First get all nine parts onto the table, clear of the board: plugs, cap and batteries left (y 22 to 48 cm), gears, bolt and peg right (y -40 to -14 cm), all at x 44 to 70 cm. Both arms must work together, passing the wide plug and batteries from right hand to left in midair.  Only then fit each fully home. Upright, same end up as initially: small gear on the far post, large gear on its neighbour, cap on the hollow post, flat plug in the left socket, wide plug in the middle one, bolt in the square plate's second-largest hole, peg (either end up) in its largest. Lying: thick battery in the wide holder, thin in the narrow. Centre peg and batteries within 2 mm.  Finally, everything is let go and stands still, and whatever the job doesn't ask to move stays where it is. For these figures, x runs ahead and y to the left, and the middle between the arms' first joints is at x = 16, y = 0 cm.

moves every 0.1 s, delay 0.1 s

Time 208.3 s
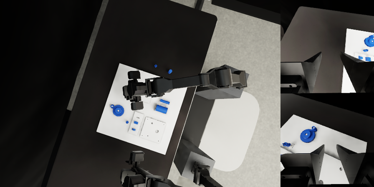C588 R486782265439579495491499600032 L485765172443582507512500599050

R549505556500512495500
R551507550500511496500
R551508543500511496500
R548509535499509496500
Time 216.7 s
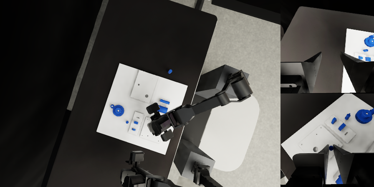C588 R516787220453585476453500589009 L485765172443582507512500599050

R500502500
R500502500
R500502500
R500502500
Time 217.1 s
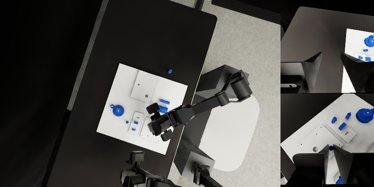C588 R516788220453585476453500588009 L485765172443582507512500599050

R500503500
R500503500
R500504500
R500504500
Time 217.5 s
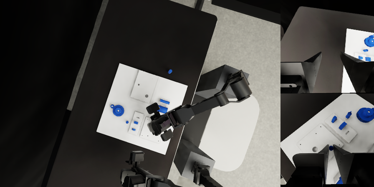C588 R516788220453585476453499589009 L485765172443582507512500599050

R500503500
R500503500
R500502500
R500503500
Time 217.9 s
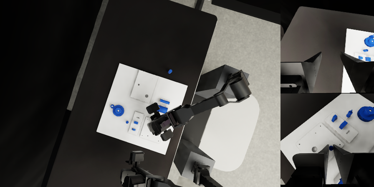C588 R516790220453585476453499589009 L485765172443582507512500599050

R500502500
R500502500
R500500500
hold
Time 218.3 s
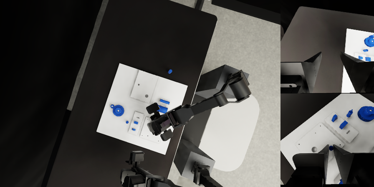C588 R516790220453585476453499589009 L485765172443582507512500599050

hold
hold
R500501500500500500514
R500501500500500500510
R500500500500500500509
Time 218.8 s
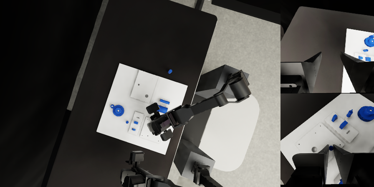C588 R516790220453585476454499589016 L485765172443582507512500599050

hold
hold
hold
hold
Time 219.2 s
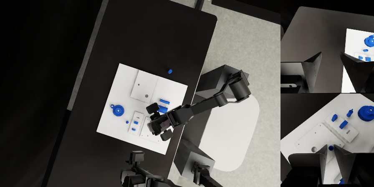C588 R516790220453585476454499589017 L485765172443582507512500599050

hold
R500492500
R500484500
R502477508500502501519
R506476516500504500519
R505485512500503500508
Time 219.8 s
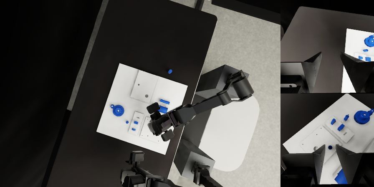C588 R517784222452585476454499589033 L485765172443582507512500599050

R502496505
hold
hold
hold
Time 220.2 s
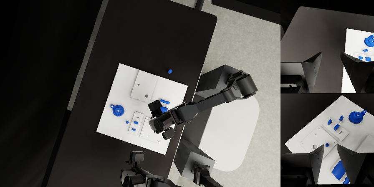C588 R518781224452585477456499590035 L485765172443582507512500599050

hold
R500500511500502500500
R500497539500508500500
R505494575500517500500
R516495601500523499500
R529498610500526499500
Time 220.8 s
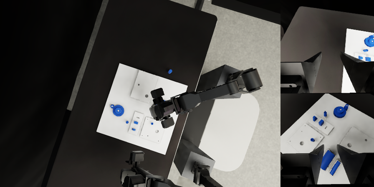C588 R519780244449585485471499596035 L485765172443582507512499599050

R541502604500526500500
R547505588500525500500
R543507565500520500500
R529504538500512500500
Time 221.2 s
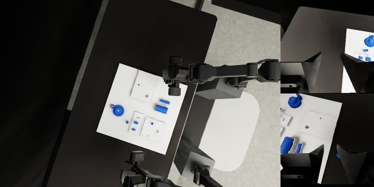C588 R534780283448585504506499600035 L485765172443582507512499599050

R512501515500505500500
R502500502
hold
hold
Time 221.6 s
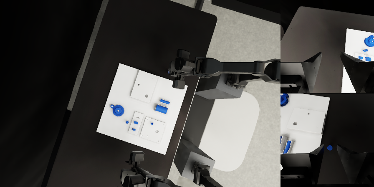C588 R540781290448585508514499599035 L485765172443582507512499599050

hold
R500505500
R500512500
R500516500
R499515500
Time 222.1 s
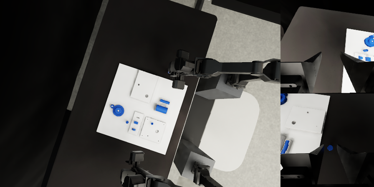C588 R540784290448585508514499599035 L485765172443582507512499599050

R500515499
R500515499
R499514499
R500511501
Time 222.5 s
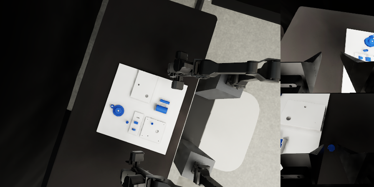C588 R539789289448585508513499599035 L485765172443582507512499599050

R500507501
R500504500
R500502500
R500501500500499500473
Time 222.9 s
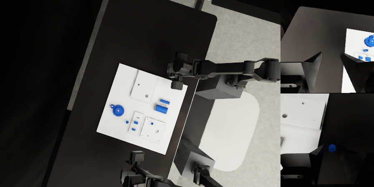C588 R539792290448585508514499599035 L485765172443582507512499599050

R500500500500499500473
R500500500500500500486
hold
hold
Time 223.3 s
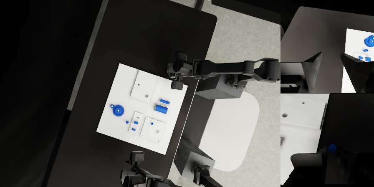C588 R539792290448585507513499599013 L485765172443582507512499599050

hold
R500498500
R500497500
R500495500
R500494500
R497482490500497500490
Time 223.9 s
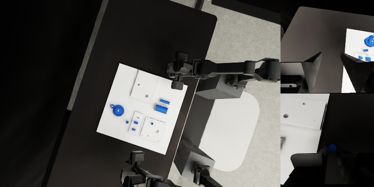C588 R539791289448585507513499599013 L485765172443582507512499599050

R496472479500494500490
R494465473500493501490
R495467474500494500490
R494466475500494500490
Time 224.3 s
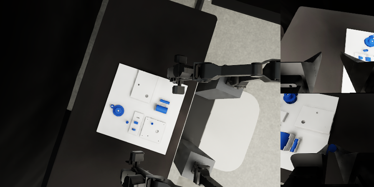C588 R538780282447585503505500600013 L485765172443582507512499599050

R494466475500494500490
R497480485500496500490
R499493495
hold
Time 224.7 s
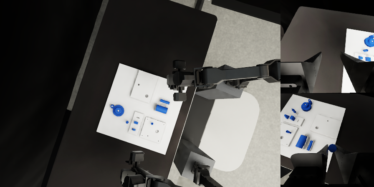C588 R536770274447585500499500600013 L485765172443582507512499599050

hold
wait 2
R496501493500498500490
R484503472500492501490
R471507446500484501490
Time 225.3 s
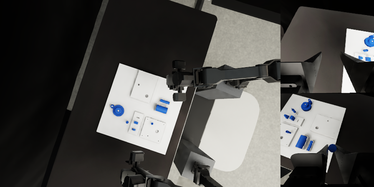C588 R535771272448585499497500600013 L485765172443582507512499599050

R465513421500478500490
R469520403500474500490
R479526393500473501490
R491529397500476501490
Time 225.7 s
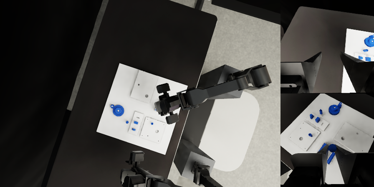C588 R523777239450585483466499594013 L485765172443582507512499599050

R500526415500481500490
R503518447500488500490
R502508479500495500490
R500501496
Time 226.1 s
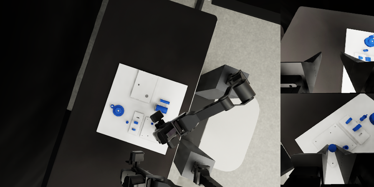C588 R523787210456585472445499584013 L485765172443582507512499599050

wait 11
R501503500
R501504501
R501504502
R501504501
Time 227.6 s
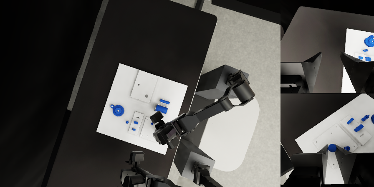C588 R523787210455585471445499583013 L485765172443582507512499599050

R500503500
R499502500
R500502500
R500502500
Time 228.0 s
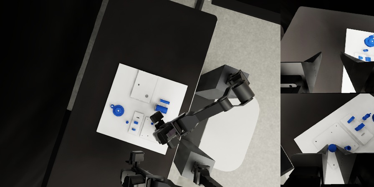C588 R523789210456585472445499583013 L485765172443582507512499599050

R500502500
R500502500
R500502500
R501504501
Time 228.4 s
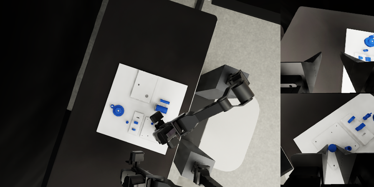C588 R523789210455585471445499583013 L485765172443582507512499599050

R500504501
R500504500
R500504500
R500502500
